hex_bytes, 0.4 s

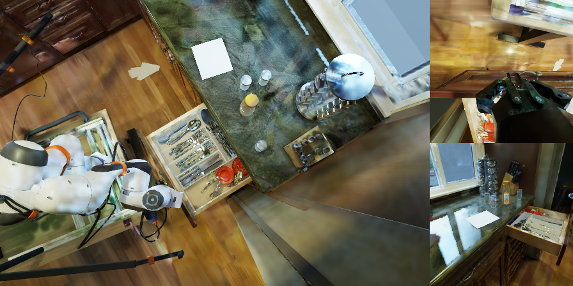R -220 1324 -95, -2 100 -1, -53 0 85, 20. Camera 1247, 0 99 10, 100 0 0

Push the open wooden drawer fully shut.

83B8017ED7EF83A818C4B
